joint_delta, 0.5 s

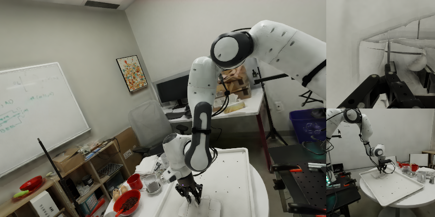R joints -19 41 15 -118 -24 156 -69, 569 -17 47, 0 0 -100, -99 11 0, 37. Camera 301 557 653, 39 -90 -21, -89 -31 -34

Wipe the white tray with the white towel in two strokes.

R499494500495501498499464
